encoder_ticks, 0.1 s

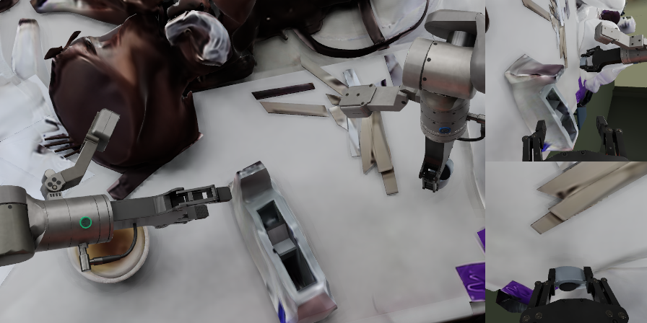R joints 94 30 -135 -81 80 63 18, 388 -260 47, -16 -23 -96, 82 -57 0, 38. L joints -27 57 52 -93 -121 50 -6, 365 78 131, 11 -90 -43, -4 -43 90, 68. Camera 123 75 883, 36 -6 -93, -16 -99 0
3120,2388,514,1124,2953,2770,2257,38,1745,2693,2636,986,673,2614,1974,68

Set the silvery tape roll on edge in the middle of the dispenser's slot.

3123,2388,515,1124,2956,2775,2255,0,1745,2693,2636,986,673,2614,1974,67
